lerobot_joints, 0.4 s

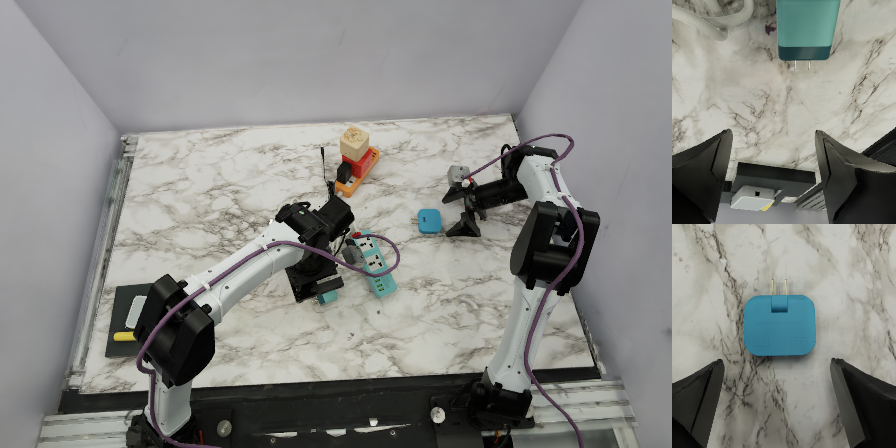R joints -16 138 112 -80 -53 -110, 435 -311 45, 7 82 -57, 100 -8 0, 89. L joints -45 119 99 -71 1 26, 270 57 80, -1 0 -100, -95 -31 1, 67. Camera -3 -21 889, 45 -1 -89, -6 -100 -1
{"right_j1.pos": -15.9, "right_j2.pos": 137.5, "right_j3.pos": 112.2, "right_j4.pos": -80.4, "right_j5.pos": -52.6, "right_j6.pos": -110.3, "right_grip.pos": 100, "left_j1.pos": -45.1, "left_j2.pos": 118.9, "left_j3.pos": 99.5, "left_j4.pos": -70.7, "left_j5.pos": 1.1, "left_j6.pos": 26.3, "left_grip.pos": 75}

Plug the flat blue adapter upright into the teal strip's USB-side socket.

{"right_j1.pos": -13.0, "right_j2.pos": 136.7, "right_j3.pos": 106.6, "right_j4.pos": -72.0, "right_j5.pos": -53.0, "right_j6.pos": -106.0, "right_grip.pos": 100, "left_j1.pos": -45.1, "left_j2.pos": 118.9, "left_j3.pos": 99.5, "left_j4.pos": -70.7, "left_j5.pos": 1.1, "left_j6.pos": 26.3, "left_grip.pos": 76}
